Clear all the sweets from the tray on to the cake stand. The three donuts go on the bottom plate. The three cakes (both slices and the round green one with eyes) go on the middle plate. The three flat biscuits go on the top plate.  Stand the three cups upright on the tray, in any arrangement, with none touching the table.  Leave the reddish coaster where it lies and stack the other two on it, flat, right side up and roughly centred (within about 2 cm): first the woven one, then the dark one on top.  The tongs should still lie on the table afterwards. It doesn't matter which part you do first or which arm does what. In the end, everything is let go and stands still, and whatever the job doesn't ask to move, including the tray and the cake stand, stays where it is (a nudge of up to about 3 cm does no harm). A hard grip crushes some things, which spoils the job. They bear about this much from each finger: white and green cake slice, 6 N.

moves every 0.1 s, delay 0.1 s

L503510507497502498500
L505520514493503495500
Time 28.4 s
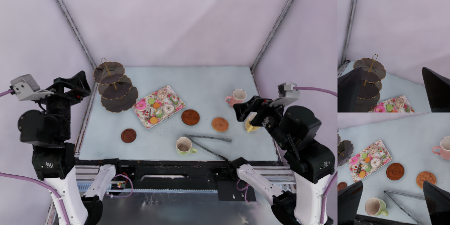C560 R566633334480526594594531512085 L418601343482477596592463508084

L512536524488506492500
L517547532484508490500
L522556537481508490500
L524561538479506490500
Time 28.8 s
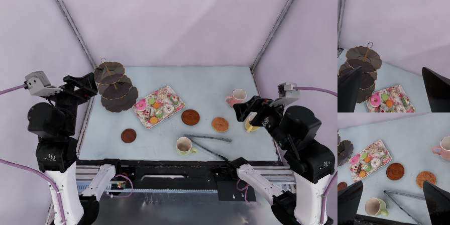C560 R566633334480526594594531512085 L422611349488489599591458506084

L528561536478506491500
L529560533479504492500
L528558530479502494500
L530558528480502495500
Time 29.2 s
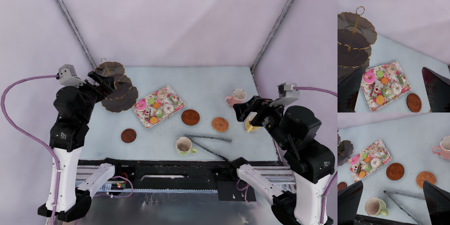C560 R566633334480526594594531512085 L432631362498514599588454509084

L531557526480501496500
L532557526480500497500
L533556526479499498500
L532557526479499498500
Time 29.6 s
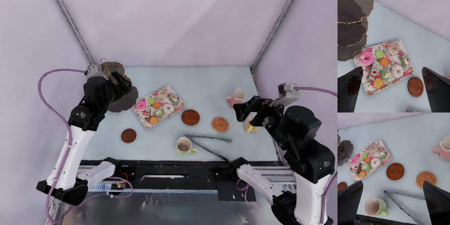C560 R566633334480526594594531512085 L444651372503539592588456516084

L530555526479497499476
L529553526480496500476
L530551527480495501483
L530546528481494502500
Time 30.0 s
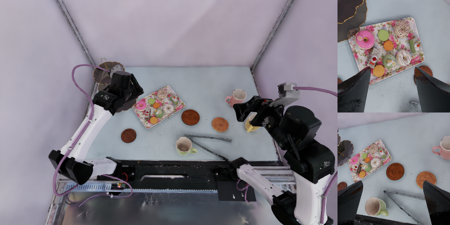C560 R566633334480526594594531512085 L455673381502562578589464527061

L528542528483492503500
L526543528483491505500
L524547525484491508500
L521550524484491510500
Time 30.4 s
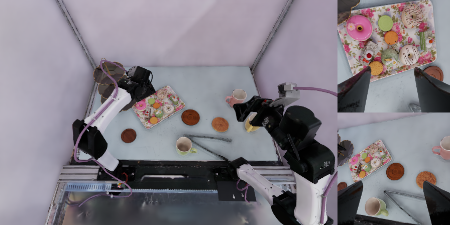C560 R566633334480526594594531512085 L465692391495579562589476538060

L517552520486491511500
L513551518487492512500
L507544513491493511500
L503537511494494510500
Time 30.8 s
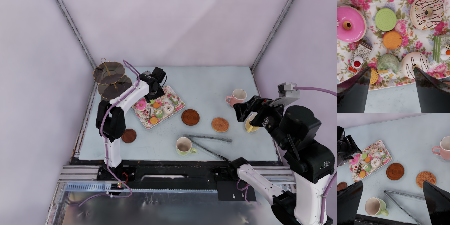C560 R566633334480526594594531512085 L472713398483587545588493546060

L498524506498495507500
L497513506501496505500
L497501506503497503500
L498495506504498502500
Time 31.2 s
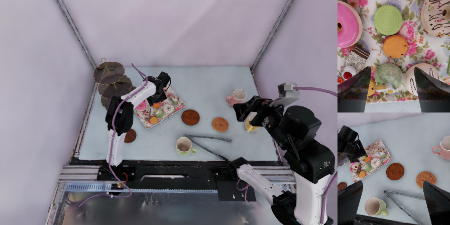C560 R566633334480526594594531512085 L473724399477589538587502549060

L498495505504498502500
L498495504503498502500
L497495504503498502500
L497495503503499502500
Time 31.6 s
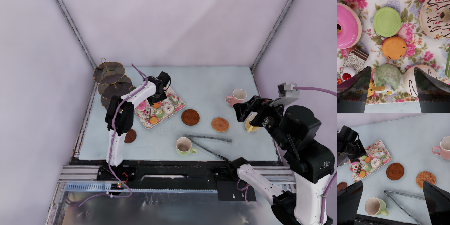C560 R566633334480526594594531512085 L473724399477589539587501549060

L497495503503499502500
L497495503503499502500
L497495502502499502500
L497495502502499502500
L497496501502499502500
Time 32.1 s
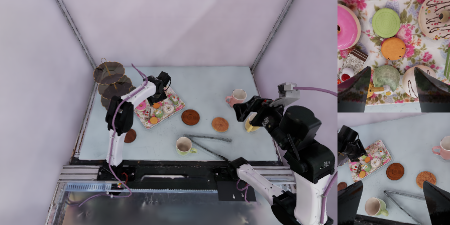C560 R566633334480526594594531512085 L473724400477589540587501550060

L497496501
L497496501
L498496501
L498496501
L498496500
L499496500
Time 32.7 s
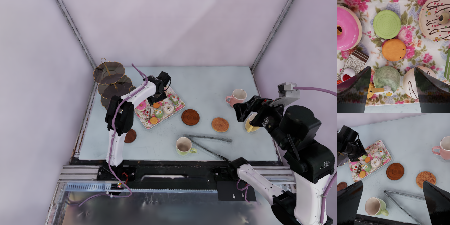C560 R566633334480526594594531512085 L473724400476588540587501550060

L499496500
L499496500
L499496500
L499496500
L499497500
L500497500
L500497499
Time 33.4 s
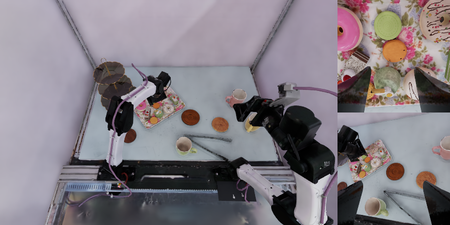C560 R566633334480526594594531512085 L472724400475588541586502550060

L500497499
L501507502
L501517504
L501517504
L500523504
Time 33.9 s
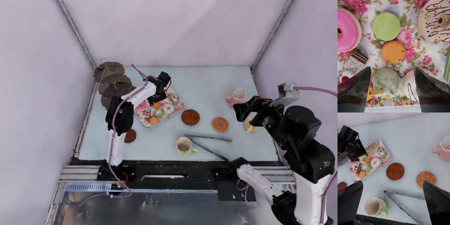C560 R566633334480526594594531512085 L473725401475587542586501550060

L499524504
L498525504
L498523503
L498520503
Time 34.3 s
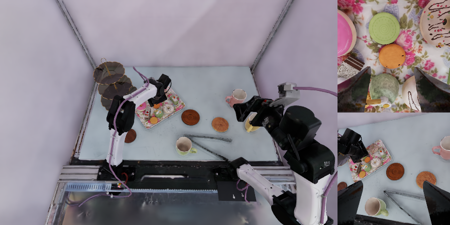C560 R566633334480526594594531512085 L473730401475587542586501550060

L498517503
L497517503
L497516502
L497516501
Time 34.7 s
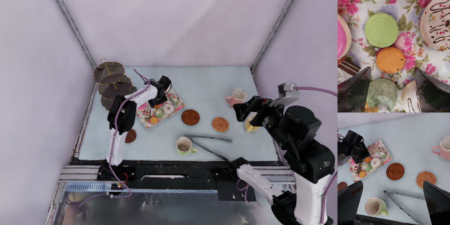C560 R566633334480526594594531512085 L473733402475587542586500550060

L498515501
L498512501
L497510500
L497509500
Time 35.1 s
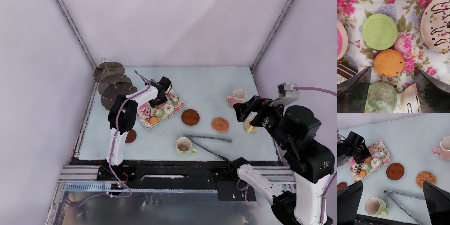C560 R566633334480526594594531512085 L474735402475587543586500550060

L496508499
L496508499
L496508499
L496508499
L496508499
L496508499
L496508499
L497508499
L497506499
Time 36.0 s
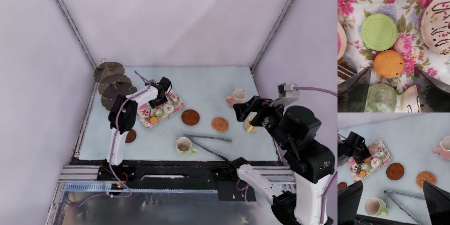C560 R566633334480526594594531512085 L473736402475587542586500550060

L498503500
L498501500
hold
L498501500
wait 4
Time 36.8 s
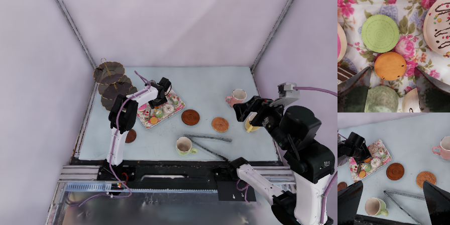C560 R566633334480526594594531512085 L473737402475587542587501550060

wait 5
L500500498
L500499498
L500499498499500500495
L500499498499500500495
L500499498499500500494
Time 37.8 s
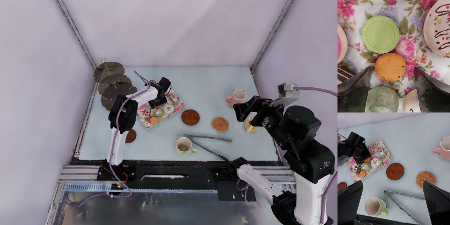C560 R566633334480526594594531512085 L473737403475587542587501550058

L500499498499500500494
L500499498499500500495
L501499498499500500494
L501499498499500500494
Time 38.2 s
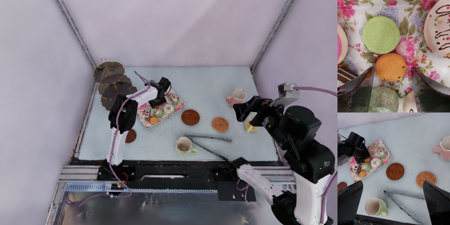C560 R566633334480526594594531512085 L473737403475587542587501550050

L501499498499500500494
L501499498499500500494
L501499499499500500494
L501499499500500500494
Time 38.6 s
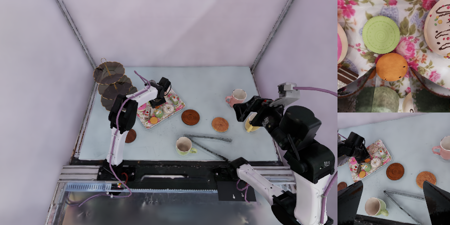C560 R566633334480526594594531512085 L473737403475587542587501550044

L501498500500500500495
L501498500500500500495
L504491504502500499507
L507483509504500497500
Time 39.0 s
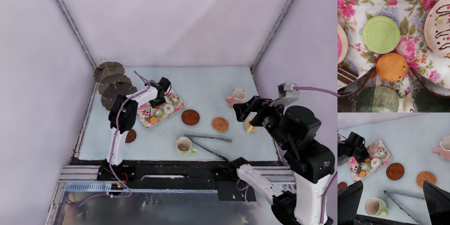C560 R566633334480526594594531512085 L473737403475587542587501550043

L508475510505500497500
L510468512506500496500
L510454513507500496500
L509444511507500496500
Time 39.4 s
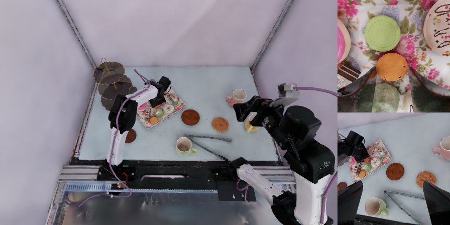C560 R566633334480526594594531512085 L473734403475588541587502550043

L503429509507500496500
L496419505506501496500
L485410500507501497500
L486425499507501497500
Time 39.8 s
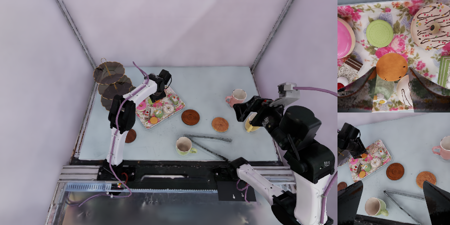C560 R566633334480526594594531512085 L473722405475587542587501550043

L479423496507502497500
L475424492507503497500
L469420490507504498500
L476432493508503497500
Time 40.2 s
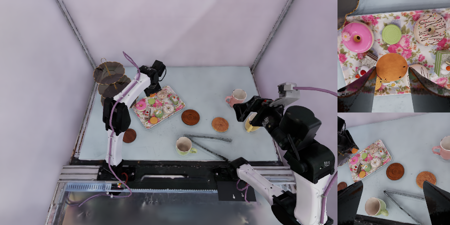C560 R566633334480526594594531512085 L466706404476587543587500549043

L473429490509504498500
L471430487509505499500
L463427483508507501500
L455421482509508502500
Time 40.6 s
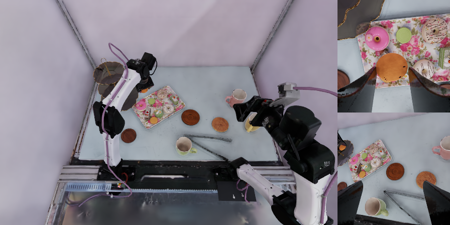C560 R566633334480526594594531512085 L457691401476586545588500547043

L467435486509507501500
L464440487508509503500
L461445488507512506500
L456451493506514506500
